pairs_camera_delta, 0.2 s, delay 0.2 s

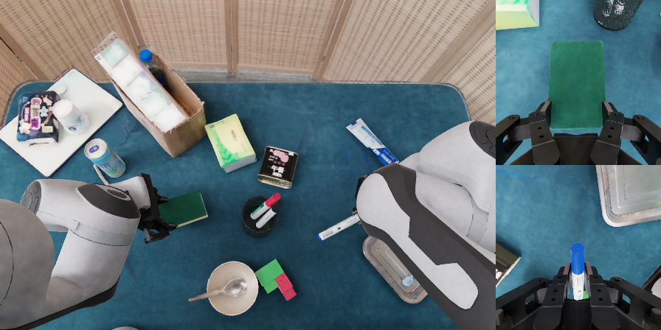R 246 106 701, -19 42 89, 45 84 -30, 16. L -193 118 792, 43 18 88, 34 87 -35, 54. Camera 865, 2 -36 -93

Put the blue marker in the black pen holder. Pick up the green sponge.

R: position x=-30 y=-15 z=-43 rotation rx=+7.3 ry=+12.2 rz=-4.9 grip=-16 | L: position x=-17 y=-19 z=-23 rotation rx=+1.2 ry=-0.1 rz=+1.1 grip=-40
